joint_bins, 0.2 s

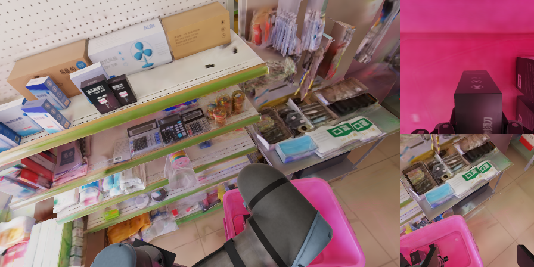R joints -72 -54 -111 -77 81 15, 378 -357 142, 49 -1 -87, 2 -100 2, 88. L joints -133 -166 -97 -7 90 113, 321 -178 -673, 0 0 -100, -41 91 0, 44. Camera 71 3 468, 53 31 -79, 31 -94 -16

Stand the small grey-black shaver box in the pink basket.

128 128 128 128 128 128 255 129 111 137 137 128 129 14
